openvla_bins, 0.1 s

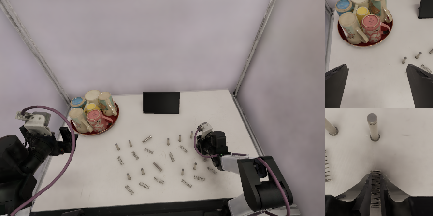R 196 198 928, -36 -20 91, 90 -32 28, 14. L -358 96 615, 3 -53 85, 100 3 -2, 87. Camera 859, -3 -66 -75

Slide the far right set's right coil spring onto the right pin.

129 125 124 117 130 138 0 140 127 132 127 133 134 135
